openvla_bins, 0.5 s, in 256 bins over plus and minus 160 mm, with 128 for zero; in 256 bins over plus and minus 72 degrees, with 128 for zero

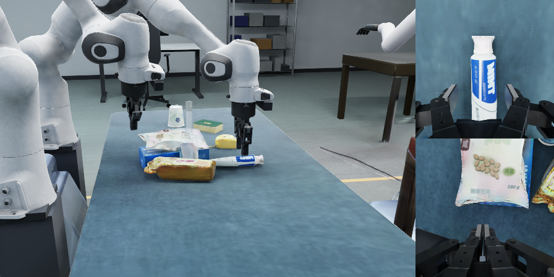R -230 -46 1233, -10 84 54, 34 53 -77, 1. L 110 30 1268, 0 95 31, 17 30 -94, 56. Camera 477, 0 -95 -30

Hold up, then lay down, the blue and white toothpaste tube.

128 128 128 128 128 128 0 128 151 135 128 128 128 39
